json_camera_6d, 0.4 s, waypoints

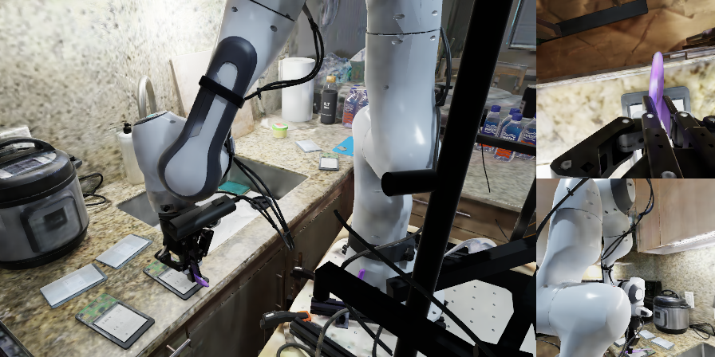R -159 205 757, 14 92 37, -70 36 -62, 12. Camera 577, 0 -88 -47
{"arm": {"position": [-0.159, 0.205, 0.757], "rotation": [0.697, 0.173, -0.695, -0.703, 0.357, -0.616], "gripper": 0.012}}

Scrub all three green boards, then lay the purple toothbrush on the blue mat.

{"arm": {"position": [-0.165, 0.173, 0.738], "rotation": [0.687, 0.191, -0.701, -0.714, 0.353, -0.604], "gripper": 0.000}}
